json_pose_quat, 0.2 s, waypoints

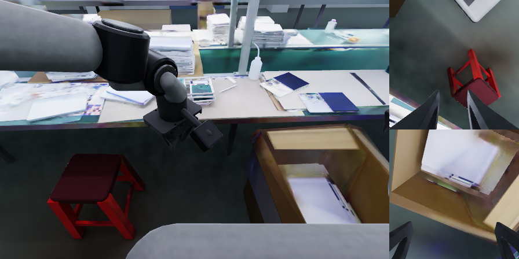R 416 -524 212, -5 -3 -100, 92 39 -6, 89. L 350 100 273, 1 0 -100, -71 70 -1, 30. Base. Camera 63 60 607, 70 0 -71, 0 -100 0
{"right": {"position": [0.416, -0.524, 0.212], "rotation": [0.015, -0.550, -0.835, 0.025], "gripper": 0.089}, "left": {"position": [0.350, 0.100, 0.273], "rotation": [0.004, -0.387, 0.922, -0.002], "gripper": 0.030}, "base": [0.000, 0.000, 0.000]}

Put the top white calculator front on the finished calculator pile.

{"right": {"position": [0.411, -0.519, 0.232], "rotation": [-0.003, -0.536, -0.844, 0.011]}, "left": {"position": [0.348, 0.100, 0.267], "rotation": [0.002, -0.383, 0.924, -0.002], "gripper": 0.029}}
